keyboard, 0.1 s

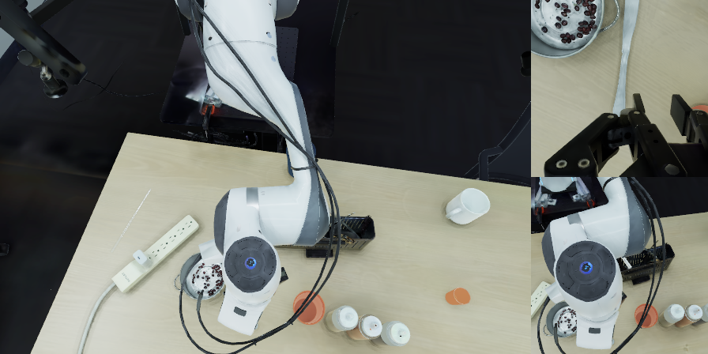R -20 766 110, -1 100 5, 93 -1 37, 32. Camera 893, 0 89 46, 100 0 0

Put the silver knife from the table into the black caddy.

> a4 f4 w1 e1
